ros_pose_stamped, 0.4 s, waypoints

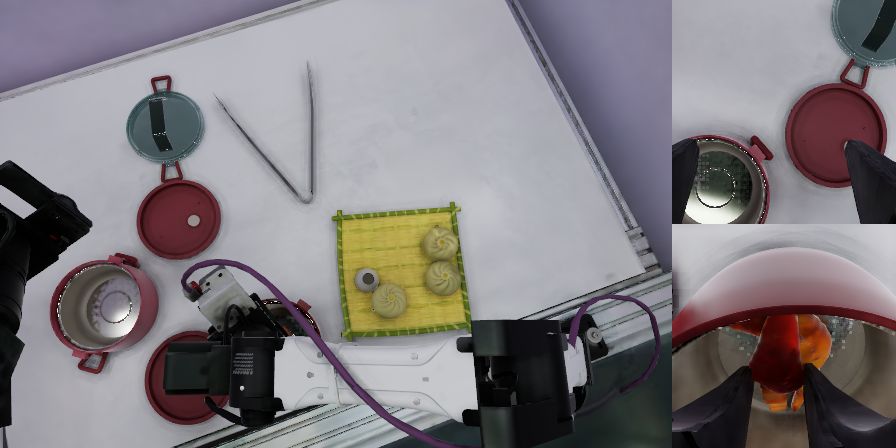R 170 110 58, 34 11 -93, 32 -95 0, 27. L 392 292 263, 81 16 -57, 26 -96 9, 82. Camera 156 -4 755, 22 -8 -97, -34 -94 0
right_pose: {position: {x: 0.1703, y: 0.1105, z: 0.0584}, orientation: {x: -0.971, y: -0.158, z: -0.178, w: 0.029}}
right_gripper: {position: 0.0269}
left_pose: {position: {x: 0.3919, y: 0.2918, z: 0.2634}, orientation: {x: -0.874, y: -0.136, z: -0.466, w: 0.020}}
left_gripper: {position: 0.0816}

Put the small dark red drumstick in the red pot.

right_pose: {position: {x: 0.1692, y: 0.1066, z: 0.0556}, orientation: {x: -0.972, y: -0.161, z: -0.171, w: 0.023}}
right_gripper: {position: 0.0389}
left_pose: {position: {x: 0.3923, y: 0.2919, z: 0.2642}, orientation: {x: -0.875, y: -0.130, z: -0.466, w: 0.019}}
